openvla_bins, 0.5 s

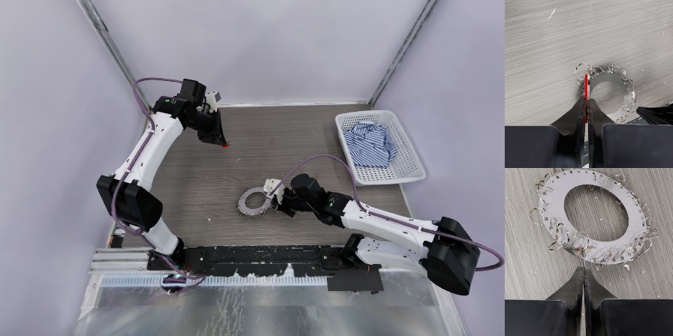R 77 134 797, -73 9 68, 27 -88 40, 2. L -102 -93 775, 45 9 89, 89 -7 -44, 3. Camera 856, -3 -49 -87

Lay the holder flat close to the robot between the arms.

128 132 138 125 136 124 0 128 128 128 128 128 128 0
